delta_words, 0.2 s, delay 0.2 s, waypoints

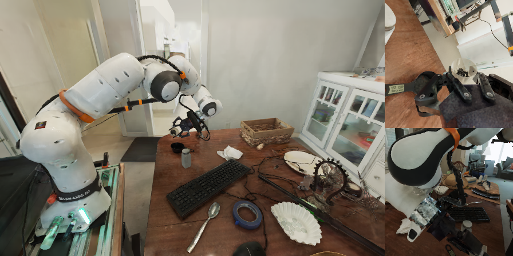R -130 466 860, -87 48 -16, -50 -78 37, 49. Camera 609, 0 45 89, 100 1 0

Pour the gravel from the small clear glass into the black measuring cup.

R left 2 down 26 away 40 tipaway 6 ccw 2 tipleft 4 close 40
